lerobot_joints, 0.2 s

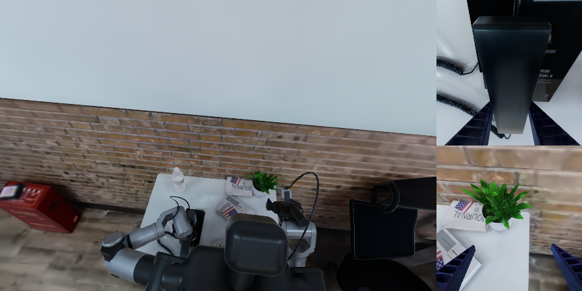R joints -11 -9 -7 -138 -13 86 -92, 445 -232 229, 82 9 -56, 12 -99 2, 103. L joints -22 62 -38 -130 51 89 30, 241 238 67, 8 0 -100, 0 -100 0, 45. Camera -109 65 1265, 65 4 -76, 10 -100 3
{"right_j1.pos": -11.2, "right_j2.pos": -8.6, "right_j3.pos": -7.1, "right_j4.pos": -138.3, "right_j5.pos": -13.5, "right_j6.pos": 86.1, "right_j7.pos": -91.5, "right_grip.pos": 100, "left_j1.pos": -21.7, "left_j2.pos": 62.2, "left_j3.pos": -37.6, "left_j4.pos": -130.4, "left_j5.pos": 51.1, "left_j6.pos": 89.4, "left_j7.pos": 29.8, "left_grip.pos": 44}

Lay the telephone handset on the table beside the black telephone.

{"right_j1.pos": -11.2, "right_j2.pos": -8.6, "right_j3.pos": -7.1, "right_j4.pos": -138.3, "right_j5.pos": -13.5, "right_j6.pos": 86.1, "right_j7.pos": -91.5, "right_grip.pos": 100, "left_j1.pos": -21.8, "left_j2.pos": 64.0, "left_j3.pos": -35.5, "left_j4.pos": -132.4, "left_j5.pos": 53.6, "left_j6.pos": 90.2, "left_j7.pos": 29.4, "left_grip.pos": 0}
